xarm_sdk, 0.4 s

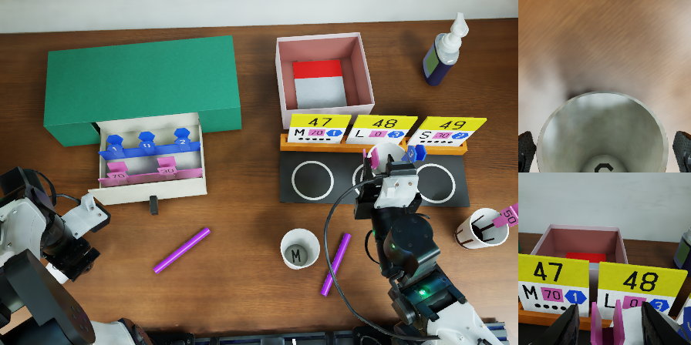R 300 -191 194, 99 -1 -17, 1 -100 8, 37. L 193 394 33, -11 9 -99, -63 -78 0, 84. Camera 26 38 897, 35 -2 -93, -4 -100 1
right.set_servo_cartesian([300.3, -191.1, 194.2, 154.1, -79.3, 26.0])
right.set_gripper_position(320)
left.set_servo_cartesian([192.7, 393.9, 32.8, 179.8, 8.1, -39.2])
left.set_gripper_position(729)

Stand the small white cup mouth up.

right.set_servo_cartesian([300.3, -191.2, 194.4, 154.1, -79.4, 25.9])
right.set_gripper_position(329)
left.set_servo_cartesian([192.5, 394.4, 32.8, 179.8, 8.1, -39.2])
left.set_gripper_position(686)
